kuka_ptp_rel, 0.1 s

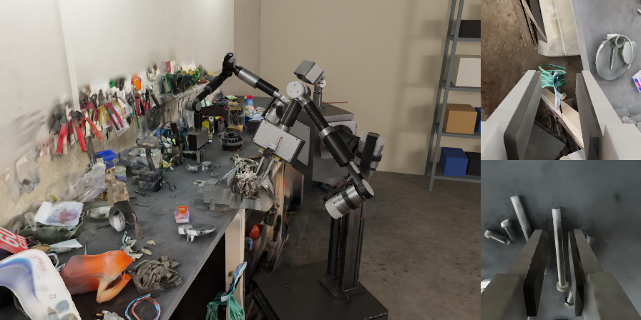R joints 36 46 -47 -97 114 69 77, 428 -457 29, -1 0 -100, -65 -76 0, 12. L joints -11 43 -40 -100 93 -117 87, 444 428 286, 43 -7 -90, 60 -72 34, 18. Camera 948 1616 805, -32 -88 -34, -94 34 0

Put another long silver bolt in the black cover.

R: PTP_REL {A1 -0.09, A2 0.00, A3 -0.04, A4 -0.03, A5 -0.08, A6 -0.09, A7 0.03}
R: GRIP(10.8)
L: GRIP(17.3)
